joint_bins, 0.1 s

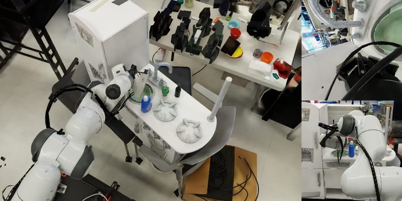R joints -6 57 17 -77 3 184 -102, 909 103 340, 79 21 -58, -60 2 -80, 1. Camera 220 -415 1434, 45 27 -85, 51 -86 0

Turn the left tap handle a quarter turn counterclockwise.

128 128 128 128 127 129 128 1
